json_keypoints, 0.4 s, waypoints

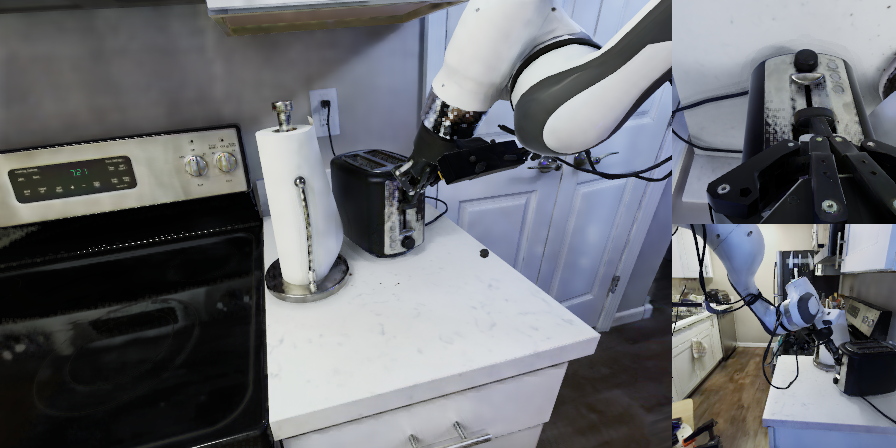R 680 -1 148, 46 -18 -87, 37 93 0, 0. Camera 372 501 382, 65 -62 -44, -72 -69 -8
{"arm": {"points": [624.2, 21.2, 252.0, 676.1, -10.3, 148.1, 683.4, 8.3, 148.0]}}

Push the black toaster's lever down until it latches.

{"arm": {"points": [625.6, 22.8, 207.0, 677.1, -9.2, 103.0, 684.5, 9.4, 102.9]}}
